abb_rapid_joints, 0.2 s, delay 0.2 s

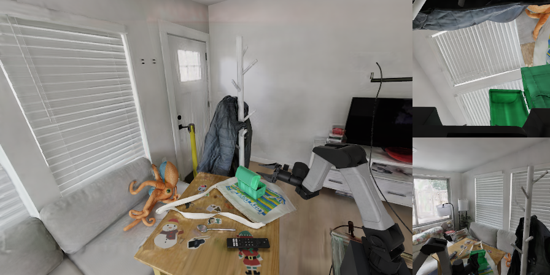R joints -38 126 46 88 -34 116, 446 -184 144, 99 -5 13, 14 34 -93, 38. Camera 282 579 621, 49 -79 -36, -86 -51 -6
MoveAbsJ [-37.9,125.5,46.4,88.2,-34.4,115.6], vmax, fine, tool0;
g_MoveTo 38.2;

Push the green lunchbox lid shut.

MoveAbsJ [-38.1,126.4,47.7,87.1,-35.1,116.2], vmax, fine, tool0;
g_MoveTo 38.1;
